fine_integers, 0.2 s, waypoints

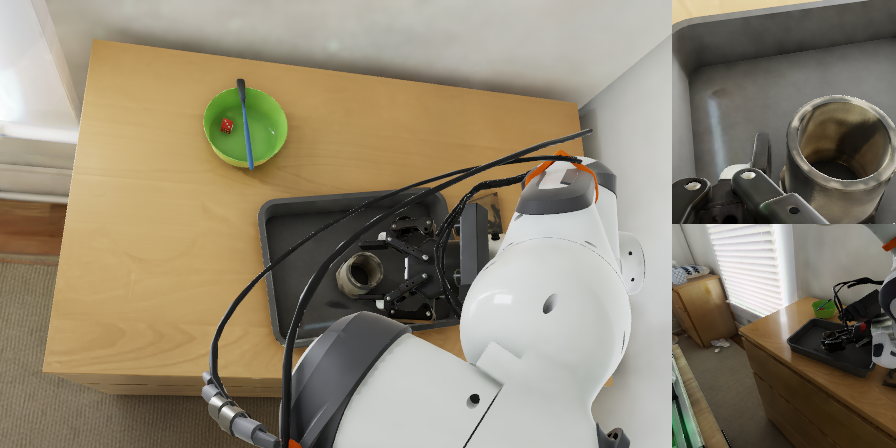R 501 -213 44, 1 85 -52, 100 -1 0, 71. Camera 287 4 850, 32 -20 -93, 4 -97 23
50052,-21335,4411,-16130,-15898,-9032,7084

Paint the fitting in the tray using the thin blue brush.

50084,-21323,8244,-16103,-16133,-8885,7095
